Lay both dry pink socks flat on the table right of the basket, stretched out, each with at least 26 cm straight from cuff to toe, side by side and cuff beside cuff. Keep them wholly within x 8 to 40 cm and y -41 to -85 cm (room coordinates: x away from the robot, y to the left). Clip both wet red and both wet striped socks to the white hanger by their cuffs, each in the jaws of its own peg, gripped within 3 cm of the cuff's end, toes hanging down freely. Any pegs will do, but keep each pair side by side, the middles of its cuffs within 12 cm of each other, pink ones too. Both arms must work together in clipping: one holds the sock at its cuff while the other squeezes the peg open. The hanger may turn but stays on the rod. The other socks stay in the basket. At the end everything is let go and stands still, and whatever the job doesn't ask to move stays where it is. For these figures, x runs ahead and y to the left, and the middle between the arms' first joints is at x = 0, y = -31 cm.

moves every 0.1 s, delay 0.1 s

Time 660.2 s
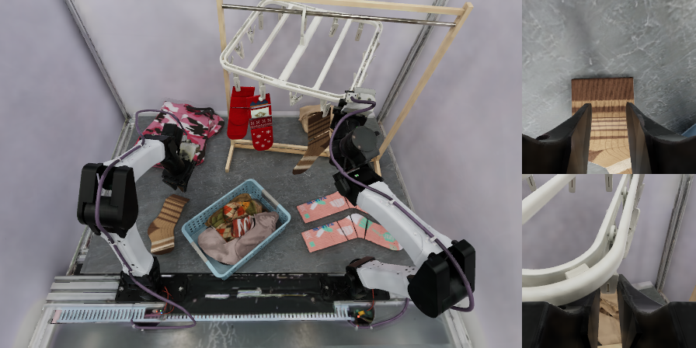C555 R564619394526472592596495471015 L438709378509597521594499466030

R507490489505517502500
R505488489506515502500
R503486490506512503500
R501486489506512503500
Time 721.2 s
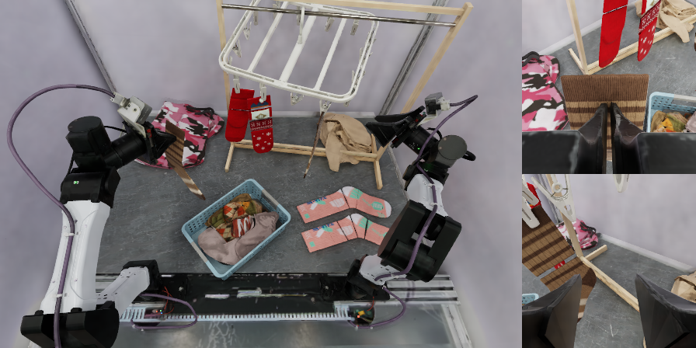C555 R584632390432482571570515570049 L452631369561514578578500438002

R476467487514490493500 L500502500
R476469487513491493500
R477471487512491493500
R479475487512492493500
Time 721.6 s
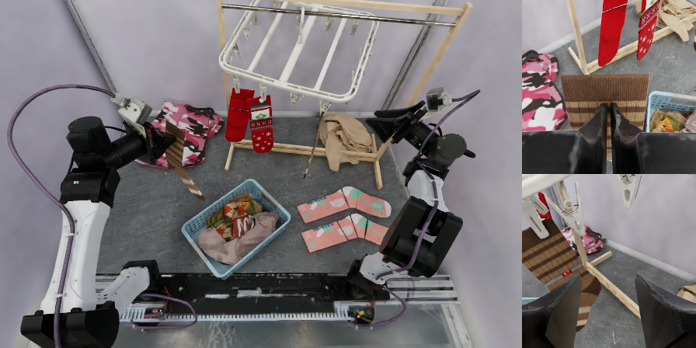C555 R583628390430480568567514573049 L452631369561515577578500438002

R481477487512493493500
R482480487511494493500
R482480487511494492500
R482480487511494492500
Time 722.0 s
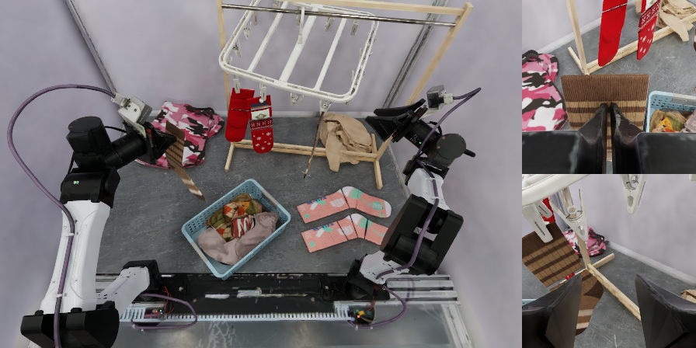C555 R582627390429479567566513574049 L452631369561515577578500438002

R483481487511495492500
R488485489509497494500
R493490492506499496500
R497493494504500498500
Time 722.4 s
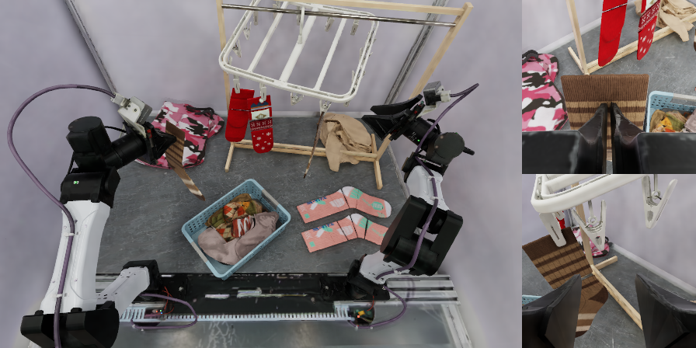C555 R578623388424479562563504578049 L452631369561515577578500438002

R499496498
hold
R501502502
R502502502
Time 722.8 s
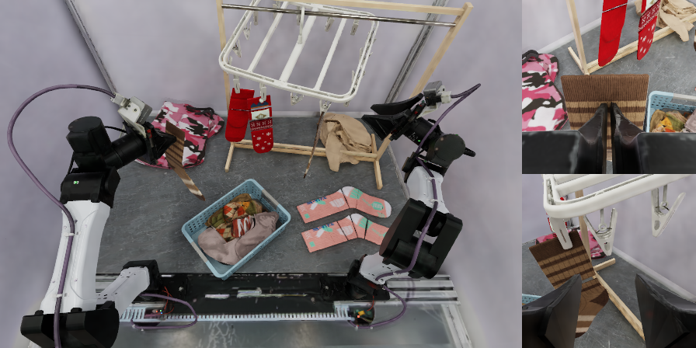C555 R577622387424479561563501578049 L452631369561515578578500438002

R501502502
R501502502
R501502502
R501502502
R501502502
R501502502
R501501502
R501501502
R501501501
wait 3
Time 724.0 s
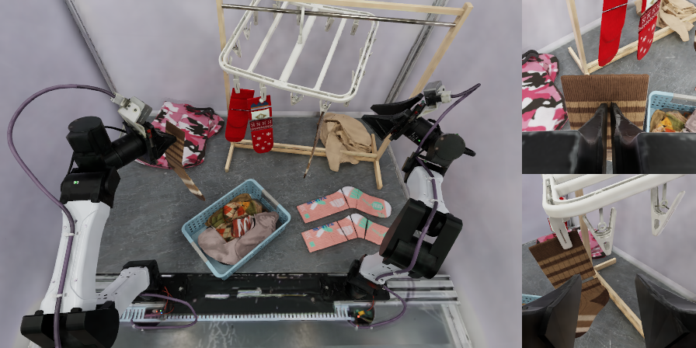C555 R578622387424479561563502578049 L452631369561515578578500438002

R494498504501500501500
R487495507501499501500
R481492510502498502500
R479489511502499501500
R481486512504500501500
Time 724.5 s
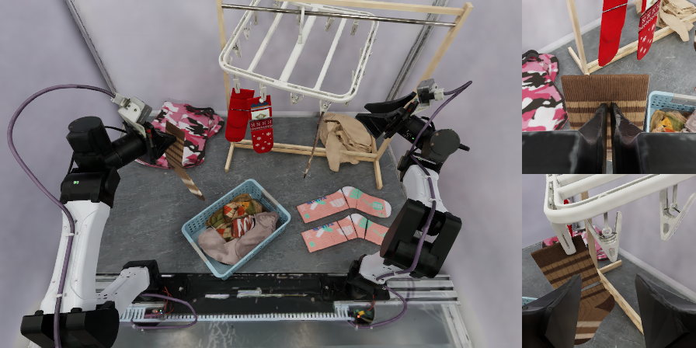C555 R572622389422478559559505580049 L452631369561515578578500438002

R483486512504501501500
R489488508504502500500
R491489508503502500500
R493490508503502499500
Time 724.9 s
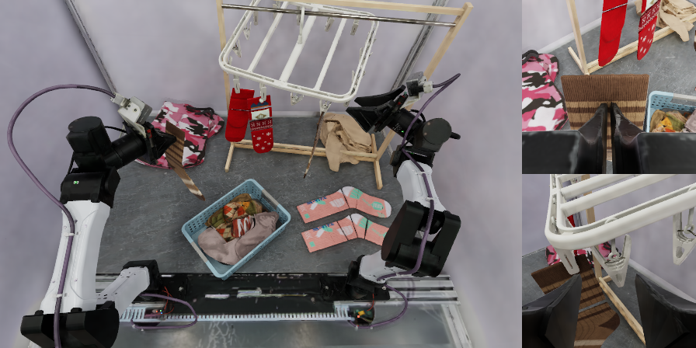C555 R567620392422476558559505581049 L452631369561515578578500438002

R492490507503502499500
R494491505504501499500
R495493505503501499500
R496493505503501499500
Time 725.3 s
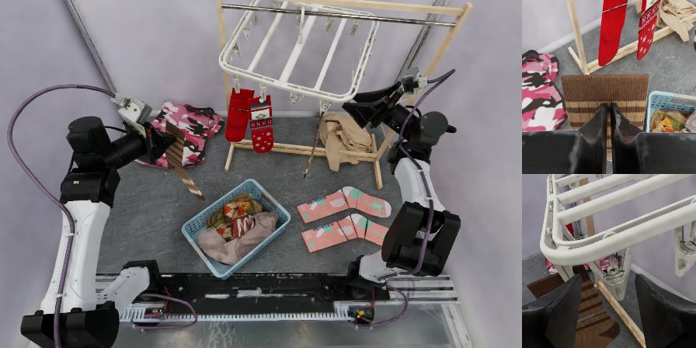C555 R565618394423476558559505581049 L452631369561515578578500438002

R494492506503501499500
R494493506503501498500
R495495506503501498500
R498496505503501498500
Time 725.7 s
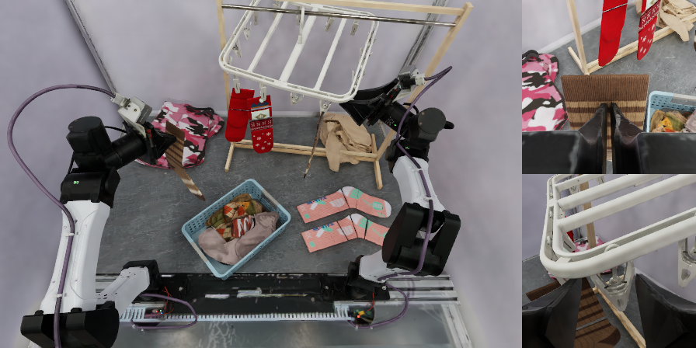C555 R562617395422476558559504581049 L452631369561515578578500438002

R500497504
R501497502502501499460
R500496501503500499460
R500495501503500499461
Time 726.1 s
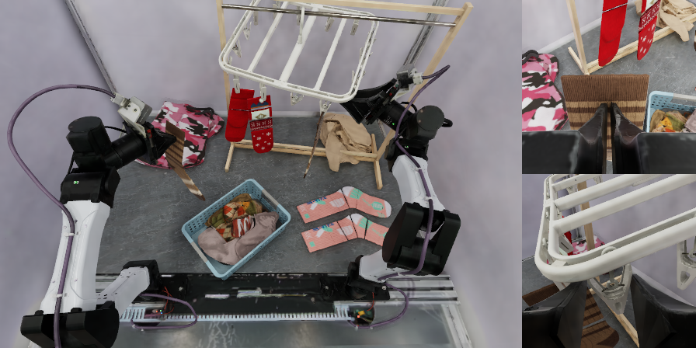C555 R563617396423476559560505580019 L452631369561515578578500438002

R499496499503500498482
R499496499503499499482
R499497498502499499482
R499498498
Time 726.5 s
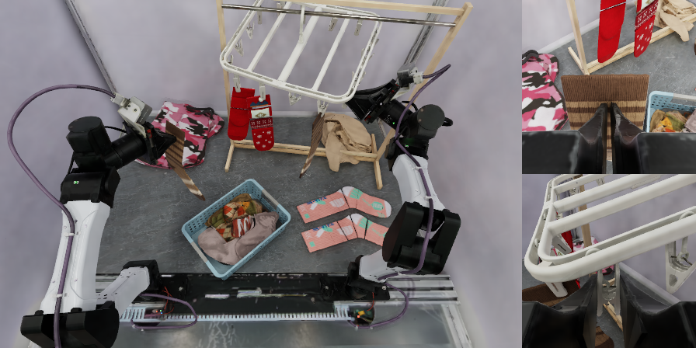C555 R563617397423476559561503580019 L452631369561515578578500438002

R499498498
R499499498
R499499498
hold
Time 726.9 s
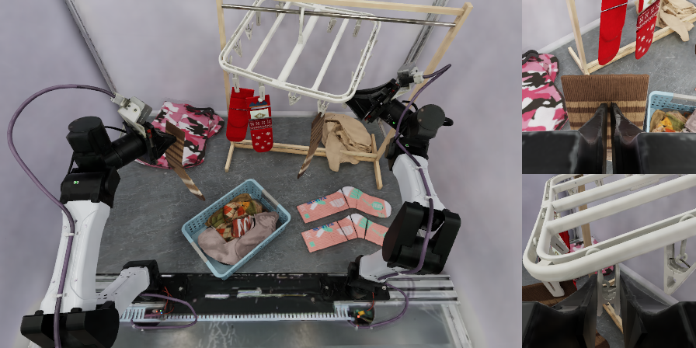C555 R563616397423475559560502580019 L452631369561515578578500438002

hold
hold
hold
hold
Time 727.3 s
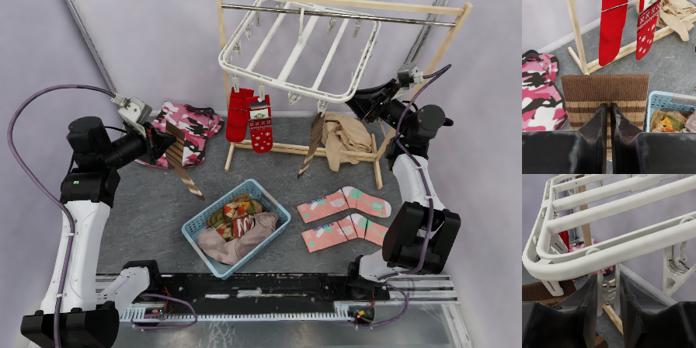C555 R562616396423475558560501580018 L452631369561515578578500438002

hold
hold
hold
L514500497501501499500
L529500493503501498500
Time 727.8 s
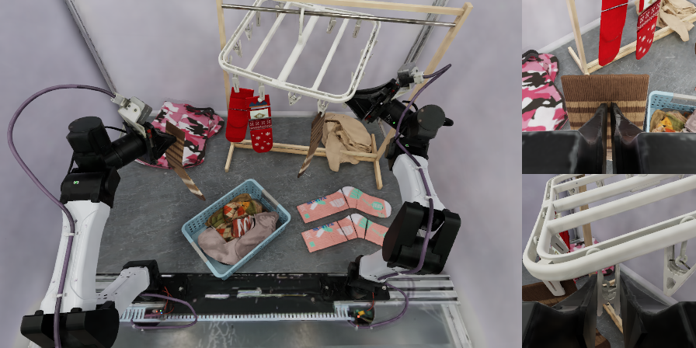C555 R562616396423475558560502580018 L452631369561515578579500438002

L542499490504502497500
L531494491504500497500
L525489495505497495500
L524490499504495495500
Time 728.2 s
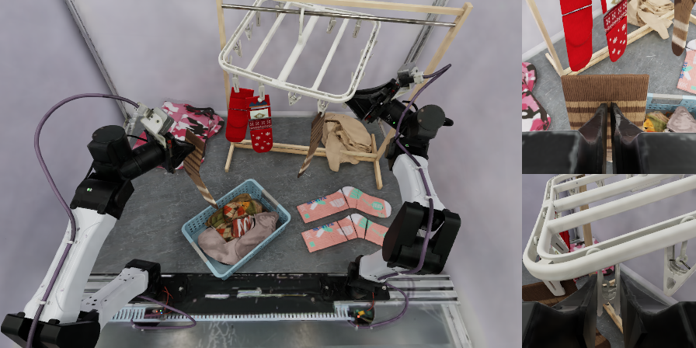C555 R562616396423475558560502580018 L464632364567513573574502433002

L535492496504496494500
L528493497503497495500
L524491499504495494500
L524490501505494493500
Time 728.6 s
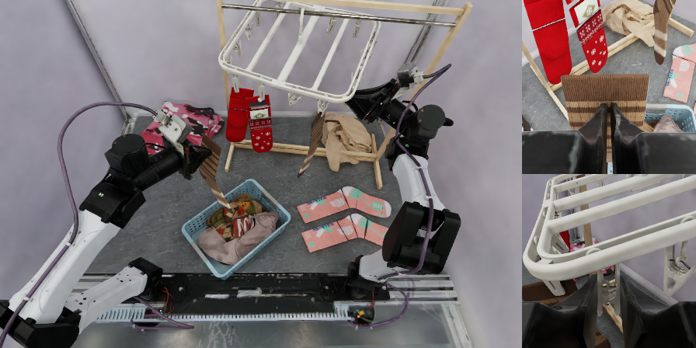C555 R562616396423475558560502580018 L476633360569510571572502430002

L534490498505495493500
L528490498504497493500
L526489502504495493500
L526489502504494492500
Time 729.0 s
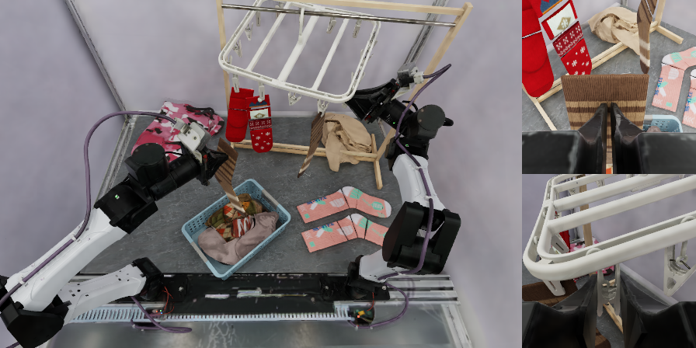C555 R562616396423475558560502580018 L487633358571507570570503429002

L535489498505496492500
L529488496504498492500
L527488502504496492500
L528488503504495492500
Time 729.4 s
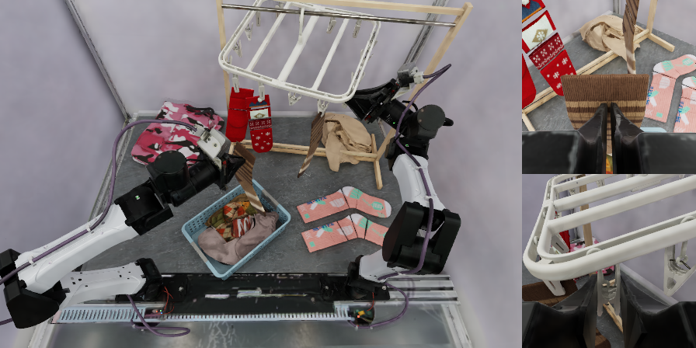C555 R562616396423475558560502580018 L498635355572505569569504428002

L537485500505496491500
L530486498505497491500
L529484503505495491500
R500501500500498500490 L529479505506494490500
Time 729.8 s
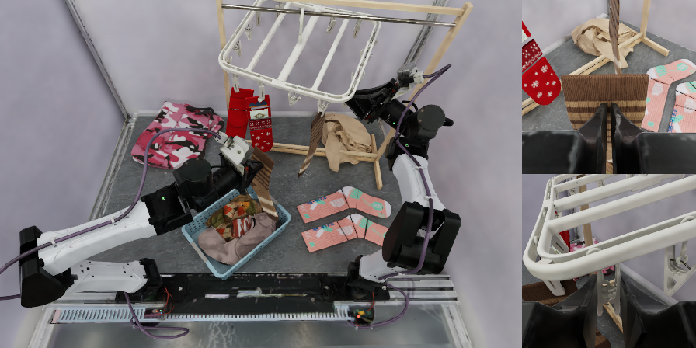C555 R562616396423475558560502580018 L509637353572503569569504428002

R500501500500497499490 L538479505507494490500
L531478503506496491500
R500500500500497499490 L530472506507495490500
R500499499501496499490 L529465508508494488500
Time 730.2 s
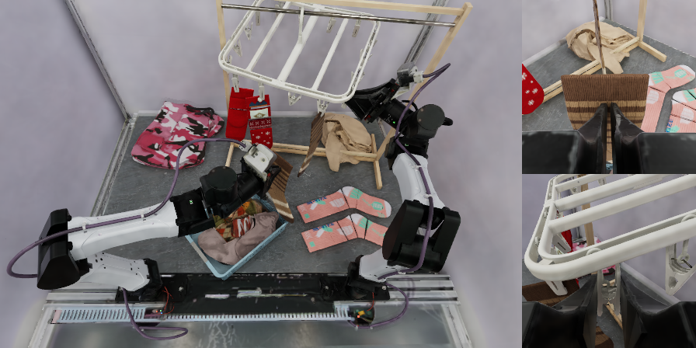C555 R562617397422476557559503581018 L520641353571501571571505429002

R500498498501496498490 L538463508508493487500
R501498498501497498490 L531471505507495489500
R501499498501497499490 L531475505506495490500
R501499498501497499490 L530473507506494490500
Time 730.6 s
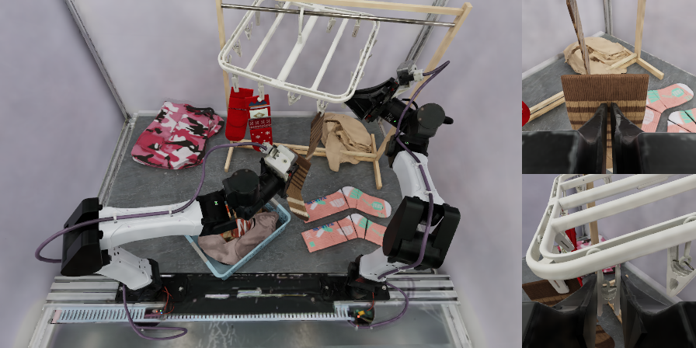C555 R562616396419477554555503583018 L532639354568495573573505432002

R502500500501497499490 L539469507507494489500
R502500500 L531473504506496490500
L530478507505496491500
L529478512505495491500
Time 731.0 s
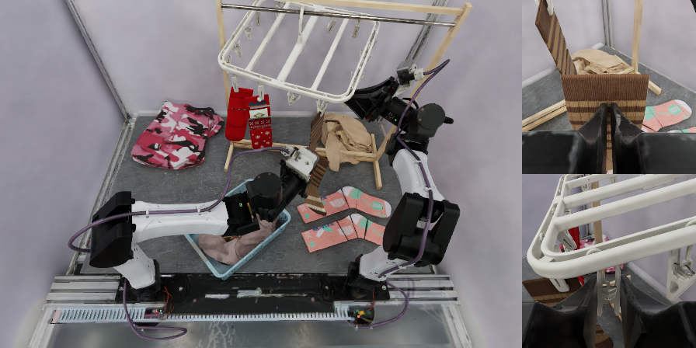C555 R562616396417477551552502585018 L544639356565491575576506435002

L536473516506494490500
L537479522506495491500
L534485526505495493500
L527485528504496494500
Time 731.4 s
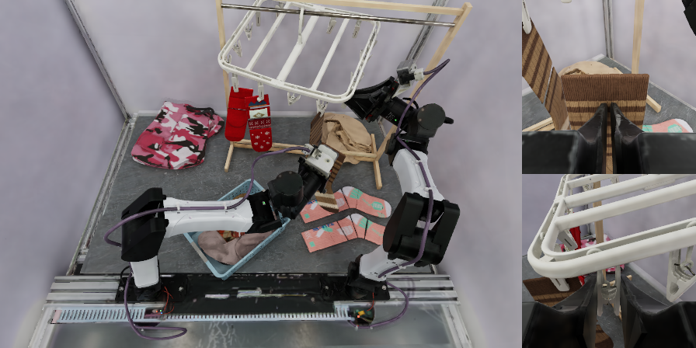C555 R561616396417477551552501585018 L554638361561485577579505438002

L522483533504496493500
L517483540503496493500
L514484539503496494500
L516488540503497495500
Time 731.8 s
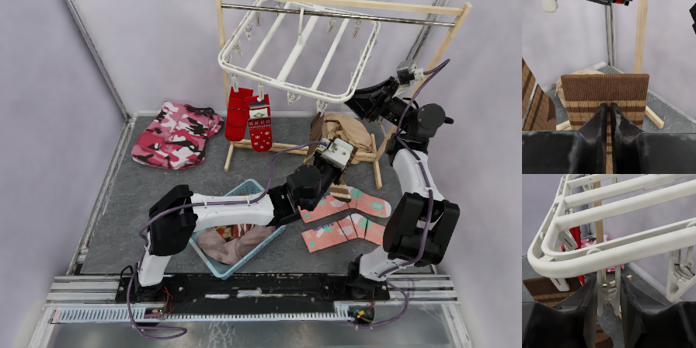C555 R562616396417477551552501585018 L563639371557481580582503443002

L520491538503498496500
L521493534503499497500
L514495536
L507496536501500500500
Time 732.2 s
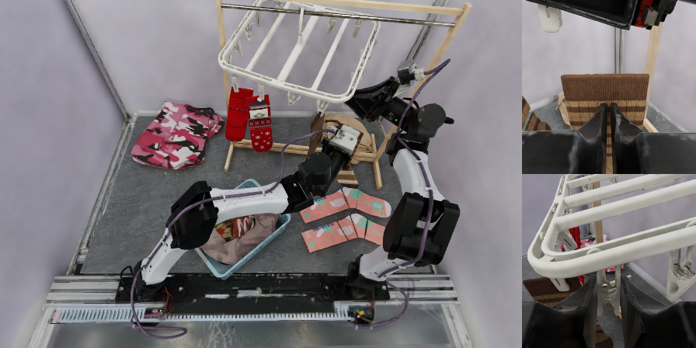C555 R562616396417477551552501585018 L570639382553478582584501446002

L502492530
L494488525
L490489517
L490489512
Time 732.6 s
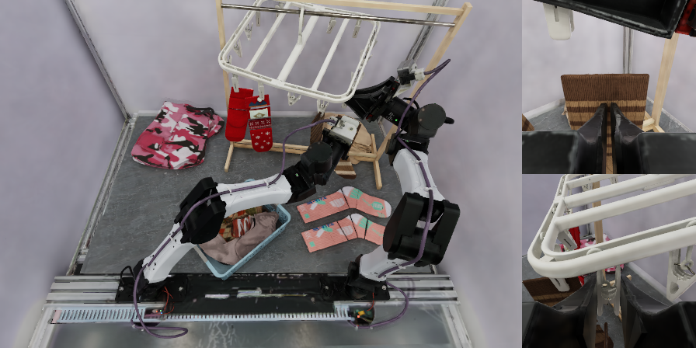C555 R562616396417477551552501585018 L569640391552479583585503448002

L492489508
L491488506
L490485504501502497500
L489483503501502497500
